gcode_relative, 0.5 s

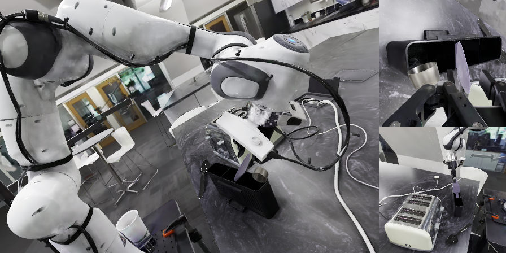R 477 -29 183, -32 53 -78, -16 78 60, 40. Camera 304 -536 522, 14 94 -30, 84 -27 -47

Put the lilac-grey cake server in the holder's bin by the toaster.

G91 G1 X0.5 Y-0.5 Z-0.2 A0.2 B0.1 C-0.3 S0.0
